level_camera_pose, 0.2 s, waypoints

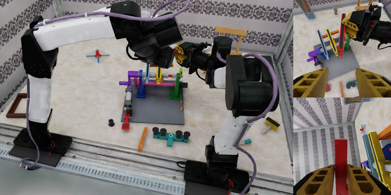R 110 526 778, -72 8 69, -2 99 -13, 18. L 37 462 645, 30 71 64, 90 2 -44, 43. Camera 755, 0 70 71, 100 1 0
R527632445428508569498599487018 L509615411530571564590502456043

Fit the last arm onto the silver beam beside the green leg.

R525624440426499567498600500000 L509615411530571564590502456044
